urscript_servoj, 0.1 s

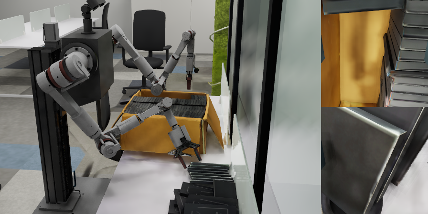R joints 119 -109 -116 -77 -37 94 83, 509 -119 46, 47 -35 -81, -80 -55 -23, 78. L joints -127 -88 100 -114 -15 151 -20, 464 411 271, -2 2 -100, 0 -100 -2, 77. Camera 519 -1712 919, -10 93 -34, 99 10 0
servoj([2.0718, -1.9082, -2.0211, -1.3437, -0.6376, 1.6448, 1.4422]) # right
rq_move(1) # right
servoj([-2.2234, -1.5398, 1.7513, -1.9908, -0.2546, 2.6373, -0.3489]) # left
rq_move(5) # left

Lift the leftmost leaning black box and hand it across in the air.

servoj([2.0773, -1.8743, -2.0620, -1.3606, -0.5876, 1.6544, 1.4721]) # right
